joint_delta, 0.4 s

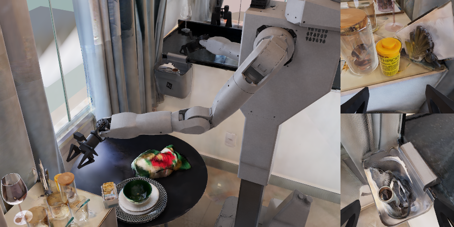R joints -9 -33 -9 77 -37 -37 -12, 671 -628 278, 75 -33 -57, -40 -91 -1, 88. L joints 31 1 24 -53 7 4 -57, 694 581 244, 20 91 -37, 98 -21 0, 67. Torso joints -100. Base. Camera -201 1527 1349, 34 -75 -56, -91 -42 0

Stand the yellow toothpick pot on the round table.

R500500500500500500500502 L504511505525503494514502 B500500500
